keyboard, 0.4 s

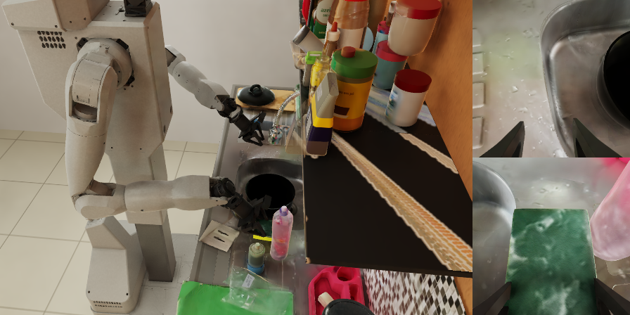R 98 1095 894, 69 71 -16, -20 -3 -98, 67. L 106 1057 1334, 69 69 -20, -27 -1 -96, 40. Base. Head 0 52. Camera 1144, 0 65 76, 100 0 0

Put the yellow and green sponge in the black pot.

R> d1 r19 w90 i1 q9 j1 x6 L> z2
